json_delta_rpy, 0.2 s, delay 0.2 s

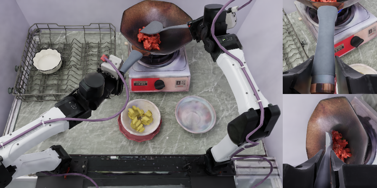R 474 -198 342, 90 -3 -43, -39 -49 -78, 12. L 286 74 258, 86 -46 -22, -47 -88 -1, 35. Camera -179 23 956, 48 -4 -87, -1 -100 4

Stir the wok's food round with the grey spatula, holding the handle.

{"right": {"position": {"x": -17.9, "y": -16.0, "z": 8.3}, "rotation": {"roll": -2.5, "pitch": 2.0, "yaw": 0.2}, "grip": 0.00}, "left": {"grip": 0.00}}
